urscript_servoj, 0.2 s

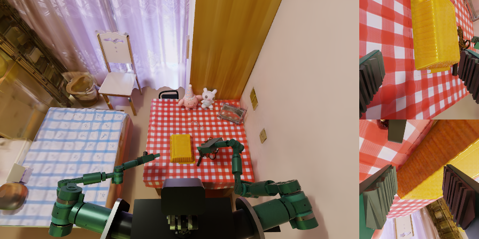R joints -77 97 117 -78 28 76 129, 508 -154 96, 28 58 -76, -64 70 30, 41. L joints 62 53 -15 -92 6 23 -119, 424 180 125, 49 -63 -60, -4 -70 71, 66. Camera -95 8 1383, 55 -1 -83, -2 -100 0
servoj([-1.3449, 1.7003, 2.0365, -1.3587, 0.4932, 1.3332, 2.2441]) # right
rq_move(124) # right
servoj([1.0763, 0.9279, -0.2687, -1.6019, 0.0998, 0.4044, -2.0704]) # left
rq_move(45) # left

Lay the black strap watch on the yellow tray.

servoj([-1.3819, 1.6581, 1.9219, -1.4320, 0.4946, 1.3021, 2.0639]) # right
rq_move(109) # right
servoj([1.3190, 0.9345, -0.4414, -1.7118, 0.3279, 0.4619, -2.0949]) # left
rq_move(8) # left
